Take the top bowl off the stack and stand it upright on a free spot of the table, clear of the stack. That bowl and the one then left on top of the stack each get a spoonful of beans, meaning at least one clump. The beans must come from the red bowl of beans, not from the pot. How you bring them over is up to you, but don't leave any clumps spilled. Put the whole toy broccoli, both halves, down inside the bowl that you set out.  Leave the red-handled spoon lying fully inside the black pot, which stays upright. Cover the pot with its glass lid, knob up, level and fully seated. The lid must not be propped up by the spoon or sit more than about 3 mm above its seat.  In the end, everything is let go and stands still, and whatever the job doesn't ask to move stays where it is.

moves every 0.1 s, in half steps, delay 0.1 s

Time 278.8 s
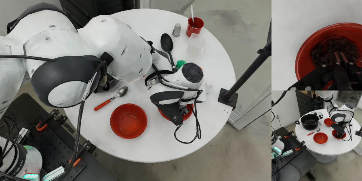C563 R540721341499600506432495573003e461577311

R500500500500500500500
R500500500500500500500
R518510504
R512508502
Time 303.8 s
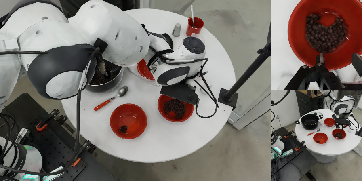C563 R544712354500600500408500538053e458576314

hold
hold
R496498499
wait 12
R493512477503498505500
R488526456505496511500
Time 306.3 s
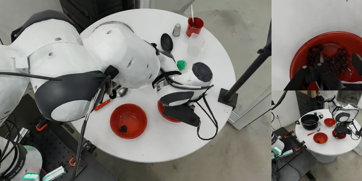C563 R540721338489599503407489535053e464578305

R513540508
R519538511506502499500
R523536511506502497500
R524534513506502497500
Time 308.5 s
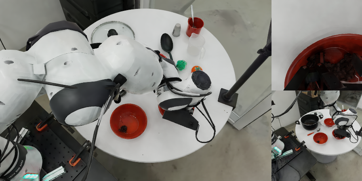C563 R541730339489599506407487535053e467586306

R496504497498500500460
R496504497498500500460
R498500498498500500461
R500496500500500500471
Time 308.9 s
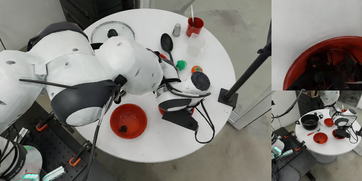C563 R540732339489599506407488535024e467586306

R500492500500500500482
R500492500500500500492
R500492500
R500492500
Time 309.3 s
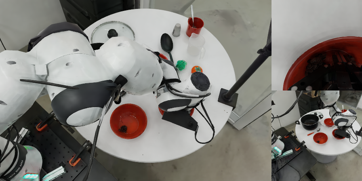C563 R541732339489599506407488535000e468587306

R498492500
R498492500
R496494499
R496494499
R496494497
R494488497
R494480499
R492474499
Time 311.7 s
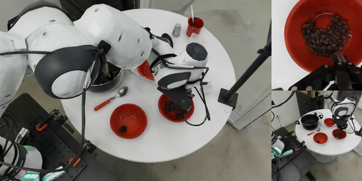C563 R547716353501600502426499567000e460580316

R511516512496512501500
R509516507498508502500
R506518503498506502500
R504516501
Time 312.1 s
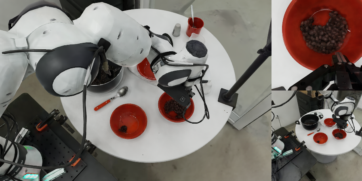C563 R548716355502600502428500570000e459581317

R504516501
R504516501
R504514503
R504512503
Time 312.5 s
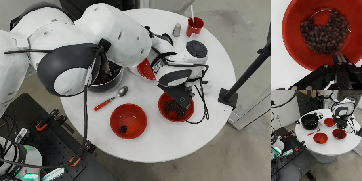C563 R548717355501600501429500571000e460582318

R502506502
hold
hold
R500496498
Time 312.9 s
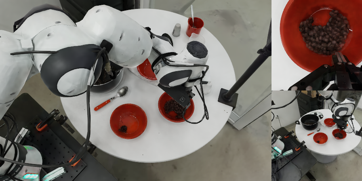C563 R548719355501600501430500571000e460584318

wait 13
R498502473500498502500
R497506449500496502500
R497512421500492502500
R498516409500490500500
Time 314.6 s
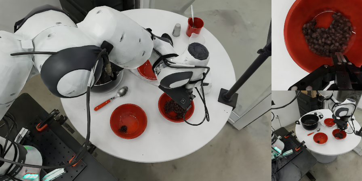C563 R549719352500600500430500571000e461583317

R500514413502490498500
R500508439503492496500
R499516464503494494500
R496522481503494494500
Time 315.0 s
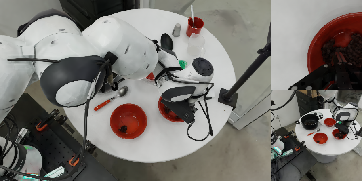C563 R549722339498600499428499569000e463583313

R497526490505494495500
R501526492505496495500
R506528497505496495500
R508530499505496495500
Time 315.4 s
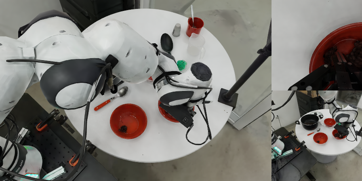C563 R547724336497600499427499568000e463583312

R510532503505496495500
R511530506505498493500
R513532506503498492500
R515532506503498492500
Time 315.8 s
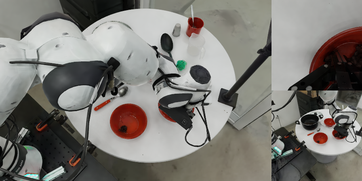C563 R547727335497600499427499568000e464584312

R515528506503498494500
R515524508505498495500
R519518509505498493500
R521516511505498493500
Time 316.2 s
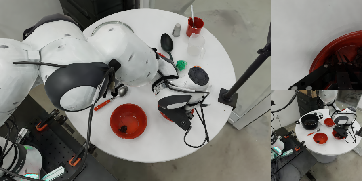C563 R546729335497600499427499568000e464585312

R521514509505496493500
R519514509505496493500
R515514506503498494500
R512510504
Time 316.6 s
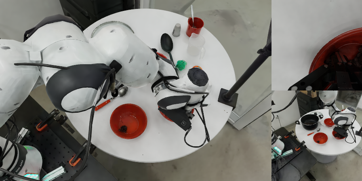C563 R547730336499600500426499568000e465586312

R508506503
R504504503
R502504500
R500504500
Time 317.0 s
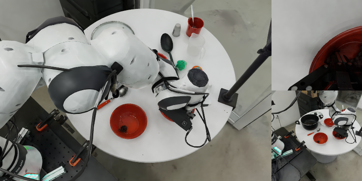C563 R548730336500600500426500567000e465587312

R498504498
R494504499
R490504501
R488502500
R484502500
R482500500
R478500499
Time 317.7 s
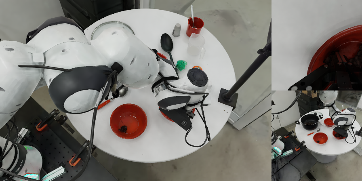C563 R548730337500600501426500567000e465587312

R476500499
R472498498
R470496498
R468496498
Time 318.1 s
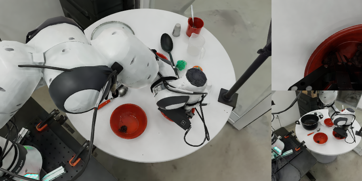C563 R548731338501600501426500567000e465587312

R470494498
R472492500
R471492502
R471492502
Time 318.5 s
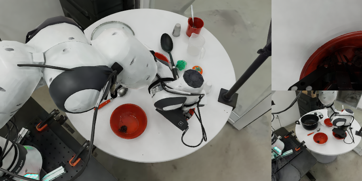C563 R546733338501600501426500567000e465587312

R467490502
R463490503
R464490501
R464488501
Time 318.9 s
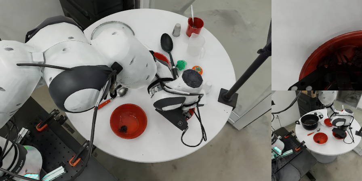C563 R546733338502600501426500567000e465587312

R466488501
R466488499
R500500500500500500500
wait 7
R500480502500500500534
R499460504500500500534
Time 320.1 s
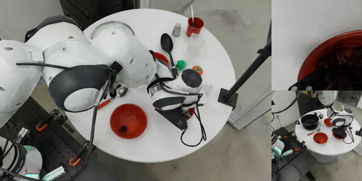C563 R545732338502600502426500567002e465587312

R504440533498500502532
R508422560498500502522
R505420569497502504512
R498430562495504505500
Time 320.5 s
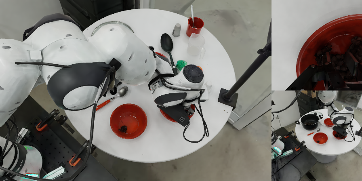C563 R548729342503600503425501566033e464586313

R494442544493504507500
R493454525493504507500
R494462513493504507500
R492468503493504505500
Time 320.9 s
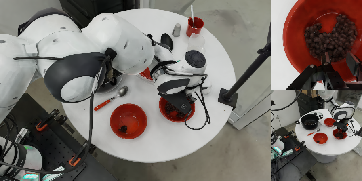C563 R549723352503600504425500566035e462585316

R492470501491504505500
R492470503491504505500
R491468507491504505500
R493468509491504505500
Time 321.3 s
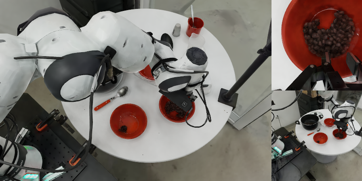C563 R550721354503600504425499566035e462585317

R493468507491504505500
R492472501491504505500
R491476495491502505500
R491478491491502505500
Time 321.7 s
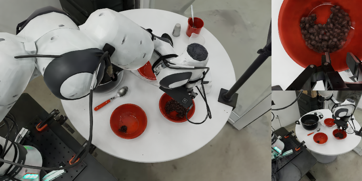C563 R550720357502600504425499566035e461585317

R491480491491502505500
R491480491491502505500
R491480491491502505500
R493482491494502503500
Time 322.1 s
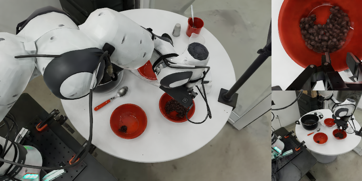C563 R550719356501600503425499567035e461585318

R493484493
R493488495
R495492495
R494496497
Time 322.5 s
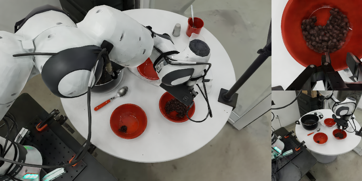C563 R549717356500600500426500567035e460584318

R494500497
R492502497
R494502497
R496500499
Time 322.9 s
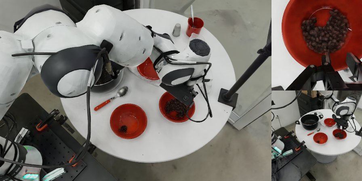C563 R549717355500600500426500567035e460584318

hold
hold
hold
hold
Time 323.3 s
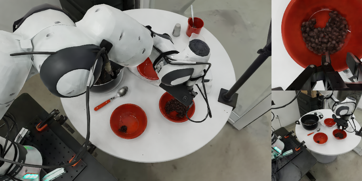C563 R548717355500600500426500567035e460583318

hold
hold
R502502500500506498465
R502502498500512498465
R503504496500524498468
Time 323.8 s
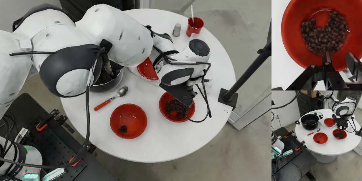C563 R548717355500600500426500568033e460583318

R503504492500532498479
R503506490500542498489
R503506490500548498500
R503506492502552498500
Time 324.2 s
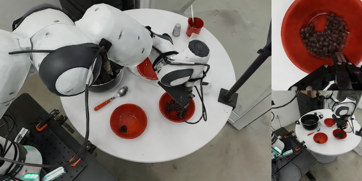C563 R548718354500600499438501579000e460583318

R503508492503554496500
R503508492503554496500
R503510490502554498500
R503510490502556498500
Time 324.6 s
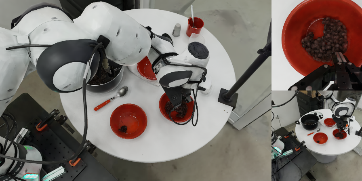C563 R548718351500600498461501592000e459583320

R505512491502556498500
R505514491502556498500
R505516491502554498500
R505518493502554498500
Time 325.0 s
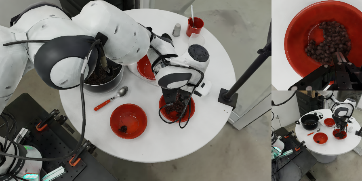C563 R548718349500600499488501599000e458583321

R507518493503554496500
R507520493501554496500
R509522495501554496500
R509524495500554498500
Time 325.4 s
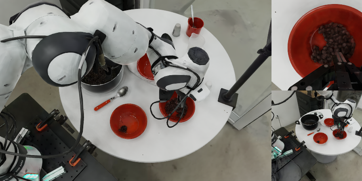C563 R548719347500600499515501599000e457583322

R508524497500554498500
R508524497500556498500
R508524497500556498500
R508524499502554498500
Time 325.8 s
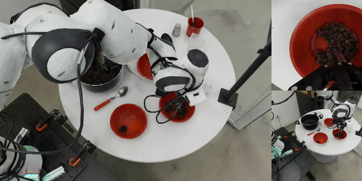C563 R548720345500600498541502591000e456584324

R508524501502552498500
R506534499502538498500
R506540499500524498500
R508544499500514498500
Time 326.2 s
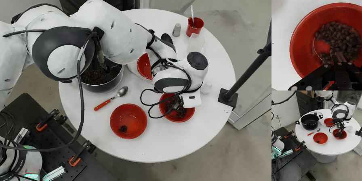C563 R548722344500600498561502579000e456585326

R510544501500508498500
R513540506
R515538510
R518532513
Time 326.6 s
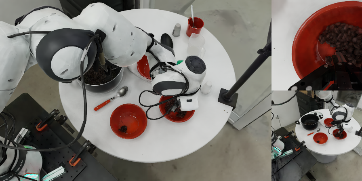C563 R546726342499600497564503577000e456587326

R520534515
R520534517
R520532517
R520528517
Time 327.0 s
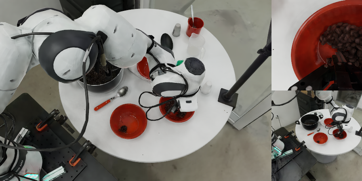C563 R546728342499600497564503577000e457589327

R520524517
R518522519
R518520519505502497500
R516518514
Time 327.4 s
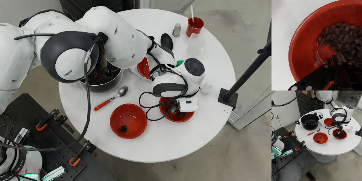C563 R547729342499600497565503576000e457590327

R511514510
R507508505
R502502502
R498504498
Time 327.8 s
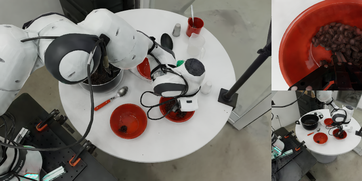C563 R549731344501600498565501576000e457592327

R498504498
R498504498
R495504495
R493502493
R489502490
R487502490
R484500488
R480500485
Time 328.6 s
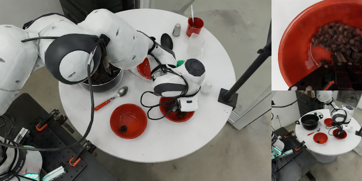C563 R549731344501600499565500576000e458593327

R478498483
R474496482
R472494480
R469492478
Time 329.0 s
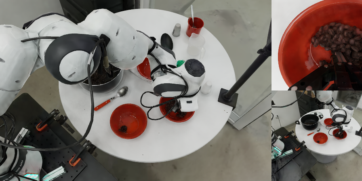C563 R549731344501600499565500576000e457592327

R467490475
R465490475
R461490474
R461490476
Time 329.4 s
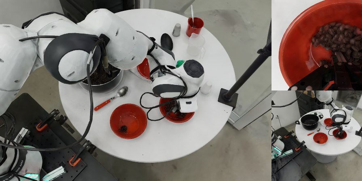C563 R549731343502600499565499576000e457592327

R463490479
R464488483
R466488485
R465488487
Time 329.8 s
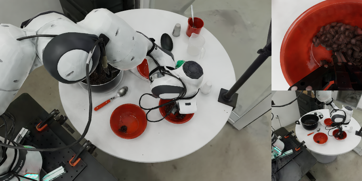C563 R548731342502600499565499576000e457591327

R500500500500500500500
R500500500
R506500501
R506500501
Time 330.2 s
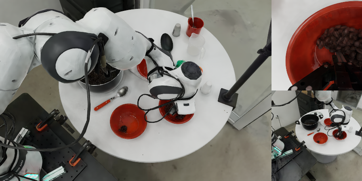C563 R546731341502600499565500576000e457590327

R506500499
R506500499
R506500499
R506500499
R506500499
R504500499
R504500499
R504500499
R504500499
R504500499
R504500499
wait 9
R503482494500500502500
R507462491499500504500
R514452484
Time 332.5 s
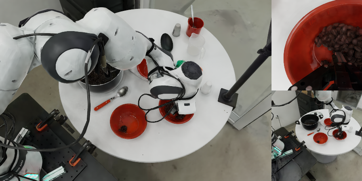C563 R548730341503600499565499576000e457590327

R517446480501498508500
R506456485501498508500
R497470492501498508500
R488482496501498506500
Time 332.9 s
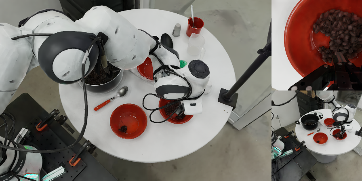C563 R552725338503600499566499575000e457588325

R484488502501496506500
R484490502501496506500
R484490502501496506500
R486490502501496504500
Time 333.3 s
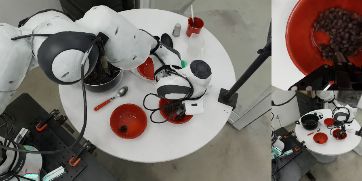C563 R552724338502600499566500575000e457588325

R490490503
R492494501
R492496499
R492500497
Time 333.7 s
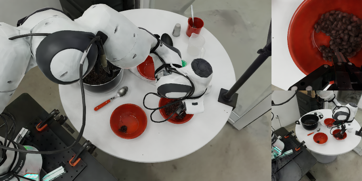C563 R551723339500600499565500576000e457587325

R494502497
hold
hold
hold
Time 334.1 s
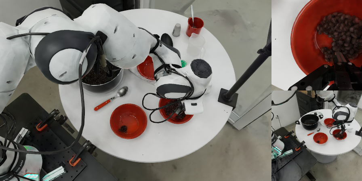C563 R550723338499600499565501576000e457586324

hold
hold
hold
hold
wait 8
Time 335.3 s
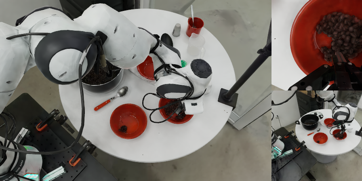C563 R550723338500600500565500576000e457586324

hold
R500502500500500500540
R500502500500500500540
R500502498500500500540
R500502498500500500530
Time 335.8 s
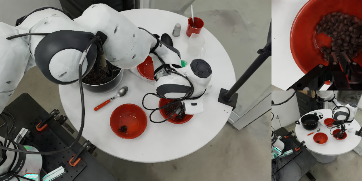C563 R550723339500600500564500576013e457586324

R500500498500500500520
R500500500500500500510
hold
hold
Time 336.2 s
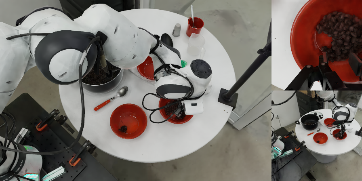C563 R550723338500600500565500576043e457586324

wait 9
R500500502500494500489
R500500502500488500489
R499500504500478500491
R499500506500468500500
